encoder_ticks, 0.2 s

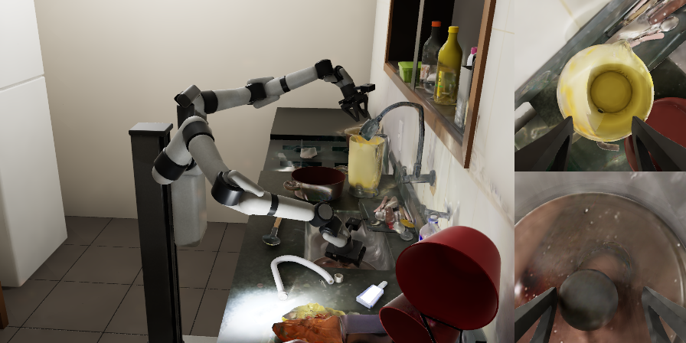R joints -52 46 -56 -79 29 24 -48, 584 -189 -49, 21 49 -85, 91 -42 -2, 70. L joints -82 38 -34 -61 2 56 -79, 649 300 310, 44 -24 -87, -66 -74 -13, 48. Torso joints 589. Base. Camera 427 -1650 785, -9 94 -34, 100 9 0
1453,2571,1409,1155,2379,2325,1506,70,1111,2483,1656,1353,2070,2689,1144,48,589,0,0,2048

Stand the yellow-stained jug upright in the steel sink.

1464,2571,1425,1138,2365,2331,1507,70,1111,2483,1656,1353,2070,2689,1144,50,589,0,0,2048
